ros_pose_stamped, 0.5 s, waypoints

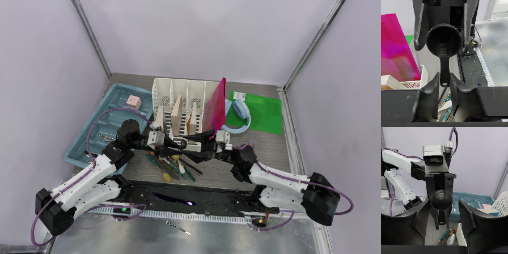R 125 27 337, 8 92 39, 99 -12 8, 53. L 128 51 276, -3 -100 -7, -100 4 -9, 17. Camera -185 -2 978, 51 2 -86, 7 -100 2
right_pose: {position: {x: 0.1253, y: 0.0270, z: 0.3373}, orientation: {x: -0.390, y: -0.390, z: -0.640, w: 0.535}}
right_gripper: {position: 0.0534}
left_pose: {position: {x: 0.1276, y: 0.0505, z: 0.2762}, orientation: {x: 0.486, y: -0.547, z: 0.495, w: 0.469}}
left_gripper: {position: 0.0169}

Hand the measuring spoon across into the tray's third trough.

right_pose: {position: {x: 0.1202, y: 0.0022, z: 0.3330}, orientation: {x: -0.388, y: -0.391, z: -0.637, w: 0.539}}
right_gripper: {position: 0.0541}
left_pose: {position: {x: 0.1503, y: 0.0791, z: 0.2772}, orientation: {x: 0.512, y: -0.544, z: 0.500, w: 0.438}}
left_gripper: {position: 0.0000}
